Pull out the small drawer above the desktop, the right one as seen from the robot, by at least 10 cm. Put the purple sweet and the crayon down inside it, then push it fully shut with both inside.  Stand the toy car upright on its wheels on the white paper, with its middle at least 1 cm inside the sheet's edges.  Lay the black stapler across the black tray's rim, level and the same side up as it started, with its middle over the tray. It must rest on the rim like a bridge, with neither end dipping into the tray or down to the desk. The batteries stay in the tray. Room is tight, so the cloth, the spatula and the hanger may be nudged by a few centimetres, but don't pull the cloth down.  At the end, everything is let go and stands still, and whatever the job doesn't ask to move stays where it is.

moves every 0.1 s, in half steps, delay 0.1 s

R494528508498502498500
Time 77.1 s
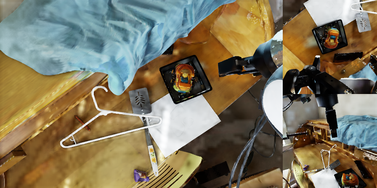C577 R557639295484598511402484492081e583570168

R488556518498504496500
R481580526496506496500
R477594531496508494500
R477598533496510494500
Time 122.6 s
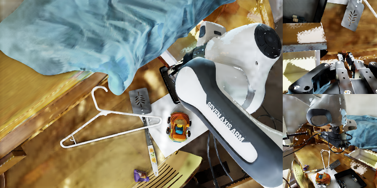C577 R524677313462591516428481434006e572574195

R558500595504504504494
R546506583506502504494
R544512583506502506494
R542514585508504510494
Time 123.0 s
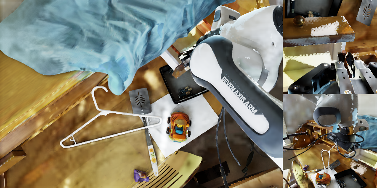C577 R533677324462591519425482436006e573576201

R536512577508504510494
R522532575508504510494
R506550572508504508494
R484568564508502508494
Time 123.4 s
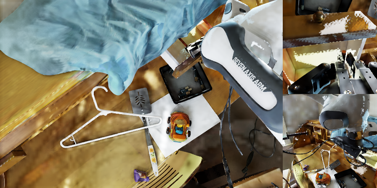C577 R538681331459589521424480438006e573579208

R475574555506500506494
R473562545506500504494
R473550539506500504494
R475538535508500504494
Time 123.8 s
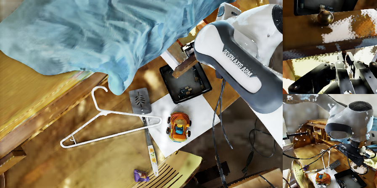C577 R535691335458588521424478439006e572583215

R479530534508498504494
R483526530508498502494
R485524530508500502494
R487522528508500502494
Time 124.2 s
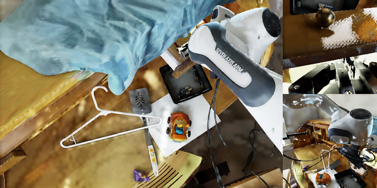C577 R533695336457588521424478438006e571585218

R487516526508500502494
R487516526508500502494
R487516526506500502494
R489512524506500502494
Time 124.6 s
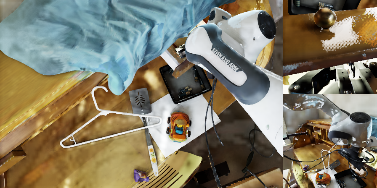C577 R532698337457588522424478438006e571586219

R491510524506500502494
R493508524508500502494
R493506524508500502494
R493504522508500502494
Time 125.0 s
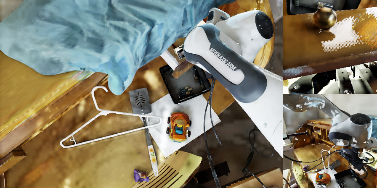C577 R531699337457588522424478438006e570586220

R495504522506500502514
R496502520506500502512
R496502520506500502512
R498502518506500502500
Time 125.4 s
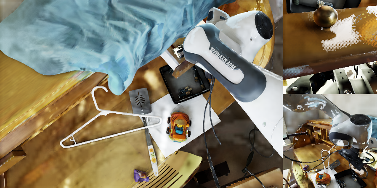C577 R531699338456587523425478438019e570587221

R498504512
R500502506
hold
hold
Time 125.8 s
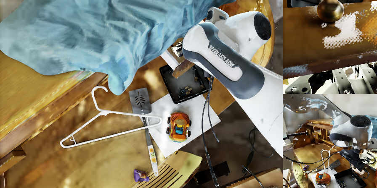C577 R530700340456586524425479438019e570588222

hold
hold
hold
hold
hold
